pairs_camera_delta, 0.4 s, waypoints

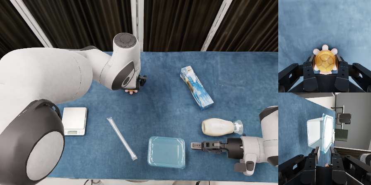R 218 205 763, -95 2 30, -28 -39 -88, 23. L -35 -30 911, 2 40 92, -100 -6 4, 42. Camera 855, -2 -39 -92

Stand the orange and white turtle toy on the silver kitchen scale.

R: position x=+0 y=-1 z=+1 rotation rx=+0.3 ry=+0.0 rz=+0.0 grip=-1 | L: position x=-21 y=-6 z=-40 rotation rx=+0.2 ry=-2.0 rz=-4.9 grip=-40
